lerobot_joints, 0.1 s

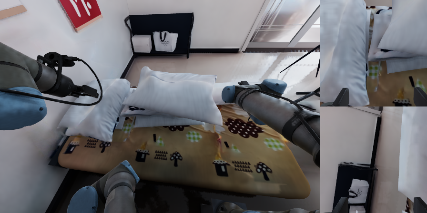R joints -85 -102 -105 -170 -80 -97, 675 -432 380, 95 -12 -31, -32 -15 -93, 87. L joints -45 -54 -110 -85 72 40, 373 375 570, 49 1 -87, 3 -100 0, 88. Camera 68 -3 907, 62 11 -78, 12 -99 -5
{"right_j1.pos": -84.8, "right_j2.pos": -102.5, "right_j3.pos": -104.6, "right_j4.pos": -170.3, "right_j5.pos": -80.1, "right_j6.pos": -97.5, "right_grip.pos": 100, "left_j1.pos": -44.7, "left_j2.pos": -53.7, "left_j3.pos": -110.5, "left_j4.pos": -84.8, "left_j5.pos": 71.9, "left_j6.pos": 39.7, "left_grip.pos": 100}

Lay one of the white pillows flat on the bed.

{"right_j1.pos": -82.9, "right_j2.pos": -100.3, "right_j3.pos": -106.1, "right_j4.pos": -170.6, "right_j5.pos": -77.7, "right_j6.pos": -97.0, "right_grip.pos": 100, "left_j1.pos": -44.7, "left_j2.pos": -53.7, "left_j3.pos": -110.5, "left_j4.pos": -84.8, "left_j5.pos": 71.9, "left_j6.pos": 39.7, "left_grip.pos": 100}
